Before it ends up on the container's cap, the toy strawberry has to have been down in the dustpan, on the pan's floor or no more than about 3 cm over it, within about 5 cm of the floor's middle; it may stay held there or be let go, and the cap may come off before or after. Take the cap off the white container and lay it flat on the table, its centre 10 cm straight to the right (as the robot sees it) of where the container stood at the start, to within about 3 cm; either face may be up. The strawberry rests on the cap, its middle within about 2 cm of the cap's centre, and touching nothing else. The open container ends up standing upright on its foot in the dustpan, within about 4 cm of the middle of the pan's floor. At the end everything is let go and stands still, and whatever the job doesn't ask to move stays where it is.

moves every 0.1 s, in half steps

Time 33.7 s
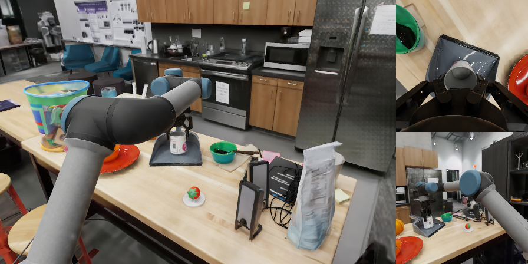C526 R472634509500599488404496471071

R498504502
hold
hold
hold
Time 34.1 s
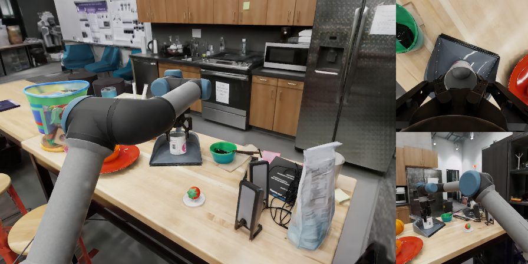C526 R472635509500599487404496471071

R500496500
R502496500
R500496500
R500496500
R500496500
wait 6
R500498500500500500514
R502498500500500500513
R502498500500500500513
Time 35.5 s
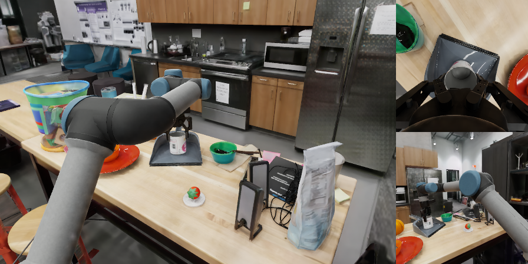C526 R472635509500599488404496471074

R502498500500500500513
R500486502500500500509
R500474502
R500438508
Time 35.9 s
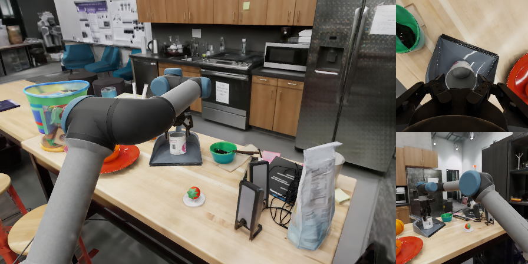C526 R472633510500599488404496471085

R500410510
R500396514
R500394514
R498414512
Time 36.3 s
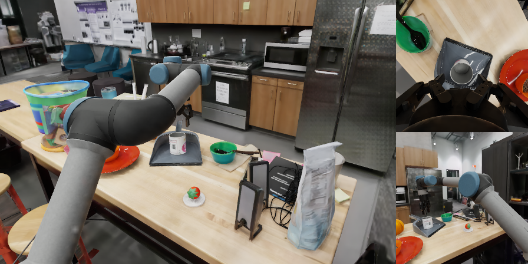C526 R472620511500599488404497471085

R498436508
R498462506
R498484504
hold
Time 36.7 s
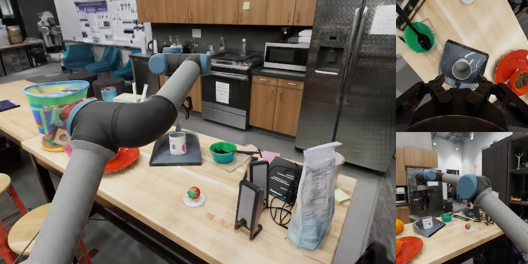C526 R472613512500599488404497471085

R498506502
R498510502
R498512502
R498512502
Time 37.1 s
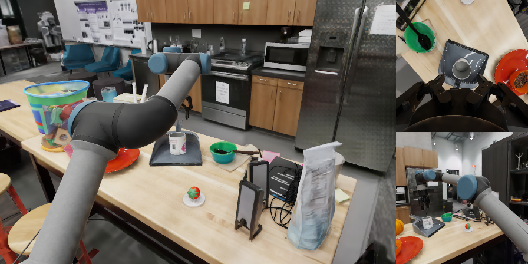C526 R472613512500599488404496471085

R498510500
R500506500
hold
hold
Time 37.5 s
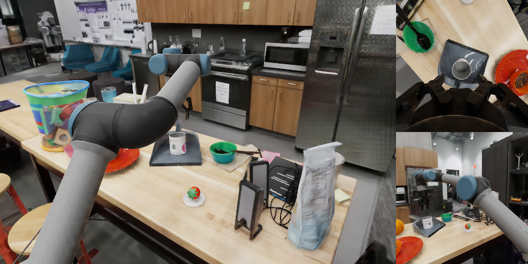C526 R472614512500599488404496471085

hold
hold
hold
hold
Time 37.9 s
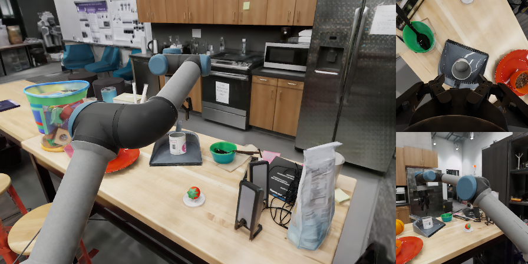C526 R472614512500599487404496471085

hold
hold
hold
hold
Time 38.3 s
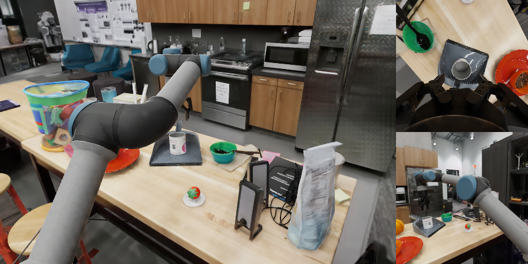C526 R472614512500599487404496471085

hold
hold
hold
hold
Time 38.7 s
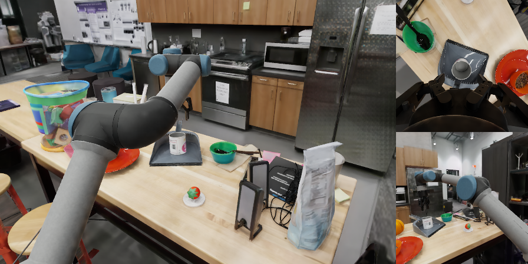C526 R472614512500599487404496471085

done
